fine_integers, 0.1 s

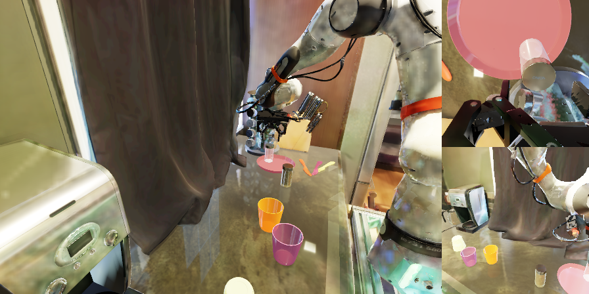R 445 -463 126, 2 -18 -98, 99 14 -1, 72. Camera 235 544 502, 40 -83 -38, -90 -43 -1
44548,-46256,12566,19740,22693,-1846,7212

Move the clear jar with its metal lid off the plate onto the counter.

44659,-46311,8013,19767,22687,-1797,7162
